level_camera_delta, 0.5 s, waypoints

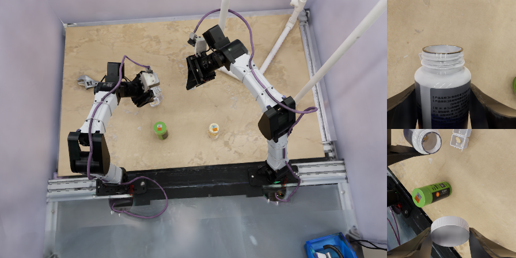R -11 1003 454, -69 72 -4, 61 62 50, 38. L -179 1097 456, 69 66 30, 36 4 -93, 50. Camera 1215, -1 96 27, 100 1 0

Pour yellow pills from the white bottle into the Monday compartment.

R500500500500500500462 L444521506482495529458
